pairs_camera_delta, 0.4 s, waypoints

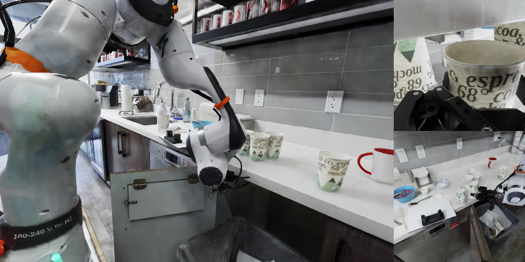R 101 55 876, 18 -22 96, -98 -12 16, 75. Camera 297, 3 -98 -21

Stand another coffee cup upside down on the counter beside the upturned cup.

position x=+9 y=+3 z=+9 rotation rx=+0.3 ry=+1.4 rz=-2.6 grip=+1
